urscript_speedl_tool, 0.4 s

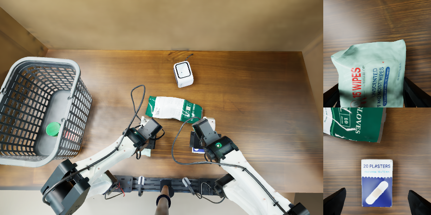R 177 804 146, 3 94 34, 100 0 -8, 89. L -93 843 149, 0 98 22, 98 4 -18, 67. Camera 898, -1 94 35, 100 1 0

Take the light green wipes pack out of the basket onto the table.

speedl(in_tool([0.000, 0.000, 0.000, 0.00, 0.00, 0.00]), a=5) # right
rq_move(32) # right
speedl(in_tool([-0.016, 0.009, 0.054, -0.02, -0.01, 0.00]), a=5) # left
rq_move(100) # left
